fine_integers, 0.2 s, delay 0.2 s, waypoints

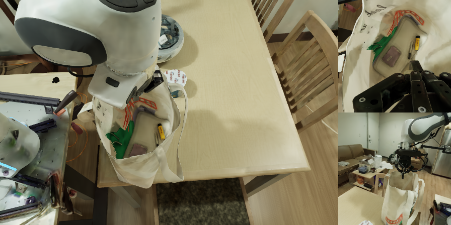R 412 19 359, -9 21 -97, 96 29 -3, 0. Camera 479 -295 852, 2 47 -88, 100 -6 -1
41176,1948,35949,-17538,-23487,-1709,35

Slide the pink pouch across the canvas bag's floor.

41726,3132,28638,-17799,-22576,-2371,1
